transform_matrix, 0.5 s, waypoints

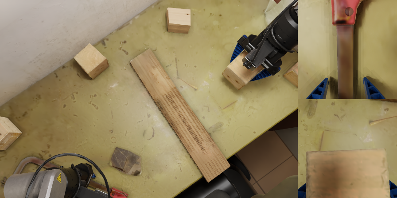R 326 -294 123, -6 41 -91, 99 15 0, 81. L 300 312 18, -22 -15 -96, -57 82 0, 44. Camera 280 92 900, 16 -11 -98, -56 -83 0
right matrix: -0.139 0.988 -0.062 0.326 0.898 0.152 0.413 -0.294 0.417 0.002 -0.909 0.123; gripper: 0.081
left matrix: -0.791 -0.573 -0.215 0.300 -0.552 0.820 -0.153 0.312 0.264 -0.002 -0.964 0.018; gripper: 0.044

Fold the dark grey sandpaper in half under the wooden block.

right matrix: -0.242 0.963 -0.115 0.324 0.874 0.268 0.406 -0.225 0.422 -0.002 -0.907 0.123; gripper: 0.040
left matrix: -0.793 -0.570 -0.214 0.302 -0.549 0.822 -0.153 0.304 0.263 -0.004 -0.965 0.060; gripper: 0.045
